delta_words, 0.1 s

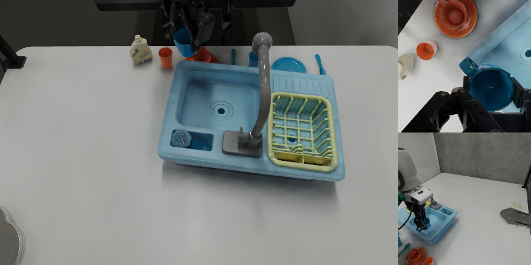R -27 400 432, 0 100 0, 65 0 -76, 54. Camera 590, 0 89 46, 100 0 0

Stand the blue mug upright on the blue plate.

R right 74 up 5 away 29 tipaway 0 close 40
